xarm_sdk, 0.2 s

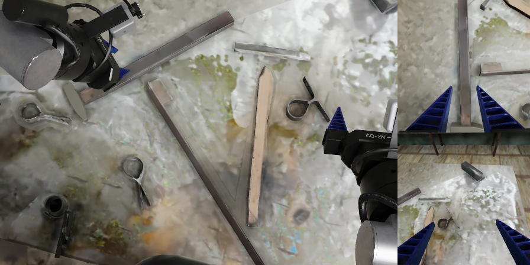R 435 -211 193, 79 14 -59, 15 -99 -4, 103. L 457 218 91, 35 -36 -87, -72 -70 0, 43. Camera 150 -3 1086, 21 5 -98, 24 -97 0
right.set_servo_cartesian([434.7, -211.4, 192.7, -176.5, -53.5, 6.0])
right.set_gripper_position(850)
left.set_servo_cartesian([456.6, 217.6, 90.7, 180.0, -30.0, -45.9])
left.set_gripper_position(352)

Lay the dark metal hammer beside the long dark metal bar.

left.set_servo_cartesian([454.3, 219.5, 76.5, 180.0, -30.0, -45.4])
left.set_gripper_position(413)
